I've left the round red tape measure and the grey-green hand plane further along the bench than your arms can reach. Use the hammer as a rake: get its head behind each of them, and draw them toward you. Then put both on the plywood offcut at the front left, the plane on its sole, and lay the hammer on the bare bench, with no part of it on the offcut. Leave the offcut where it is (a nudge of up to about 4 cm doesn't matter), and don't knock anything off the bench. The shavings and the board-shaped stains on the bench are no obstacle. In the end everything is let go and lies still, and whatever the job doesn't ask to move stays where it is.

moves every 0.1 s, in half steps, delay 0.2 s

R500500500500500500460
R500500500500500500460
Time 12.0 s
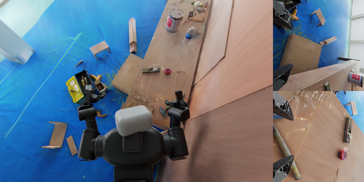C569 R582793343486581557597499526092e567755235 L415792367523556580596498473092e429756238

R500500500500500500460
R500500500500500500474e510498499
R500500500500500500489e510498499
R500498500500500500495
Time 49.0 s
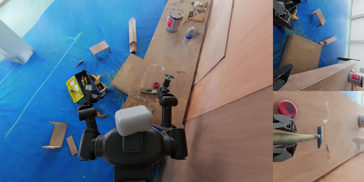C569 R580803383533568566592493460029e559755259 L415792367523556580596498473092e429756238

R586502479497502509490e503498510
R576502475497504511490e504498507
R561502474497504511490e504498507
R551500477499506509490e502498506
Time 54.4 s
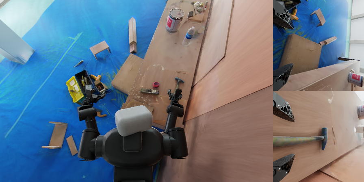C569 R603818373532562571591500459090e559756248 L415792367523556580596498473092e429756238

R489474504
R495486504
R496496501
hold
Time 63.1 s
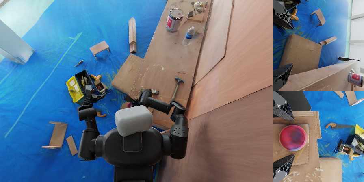C569 R487823332467593518546500589093e575735293 L415792367523556580596498473092e429756238

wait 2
R500482500
R500464500
R499440503
R502424506
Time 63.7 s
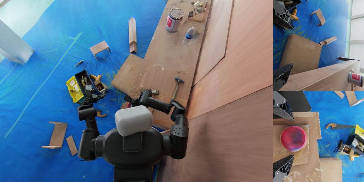C569 R487821332467593517546500589093e576735293 L415792367523556580596498473092e429756238

R499416509
R497420511e507470527
R497438509e510464532
R504456513
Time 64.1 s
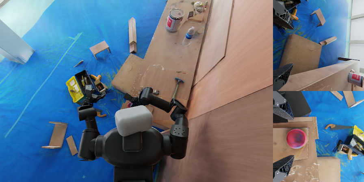C569 R486804331466593516546501589093e576733295 L415792367523556580596498473092e429756238

R504480505
R499492504
hold
hold
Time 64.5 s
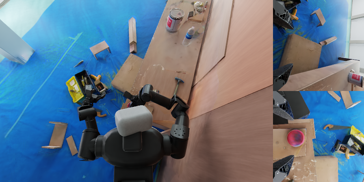C569 R486799332467593517546500589093e577729299 L415792367523556580596498473092e429756238

R501502502e501498502
R499510503497498499500e500492506
R499520504496496499500e498486513
R502530514495496497500e496478520
R508540518494494494500e492470526
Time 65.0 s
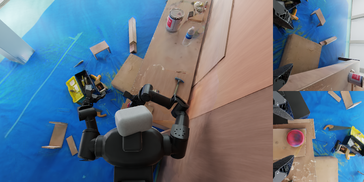C569 R486800332466593516545501589093e576728300 L415792367523556580596498473092e429756238

R516546529493492492500e489464531
R525546538495490491500e491458532
R541546550497490490500e493454532
R557544559498488488500e493450532
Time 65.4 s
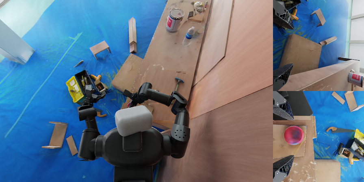C569 R487808336468594510540504591093e575722305 L415792367523556580596498473092e429756238

R575538570499486485500e493446532
R590528578501484483500e493444530
R606516581501484479500e494444527
R615504583501484477500e493444523
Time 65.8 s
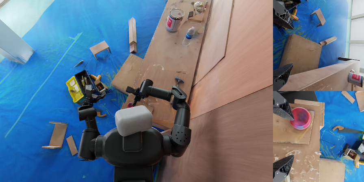C569 R500816350475597504530503595093e573711311 L415792367523556580596498473092e429756238

R617490582500486479500e496446520
R619480575500488479500e499450515
R613474564499490477500e500456513
R597472553500492479500e497466509
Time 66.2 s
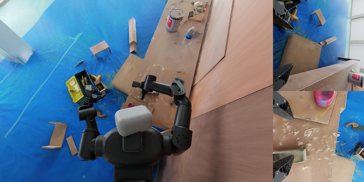C569 R519816363487599501521501598093e572702315 L415792367523556580596498473092e429756238

R572476540499494485500e500474506
R545484523499496492500e501484504
R520494510e501492502
R505500503
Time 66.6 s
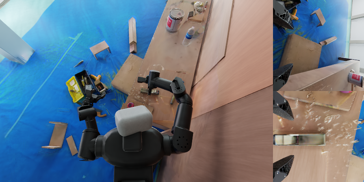C569 R536811372499600500515500599093e572696317 L415792367523556580596498473092e429756238

hold
hold
hold
R503522501e493514498
